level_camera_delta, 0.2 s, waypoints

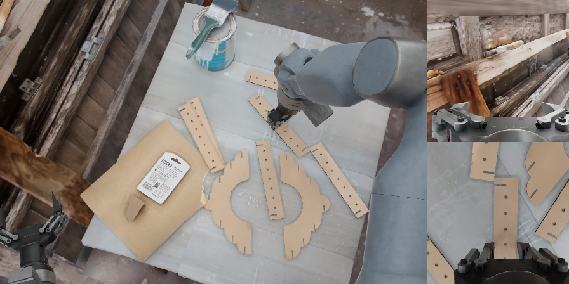R 163 1203 536, -5 100 8, -79 1 -62, 34. L -390 1075 308, -29 28 92, 96 3 29, 103. Camera 1215, 0 93 37, 100 0 0

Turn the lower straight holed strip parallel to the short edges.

R500500497499500500489
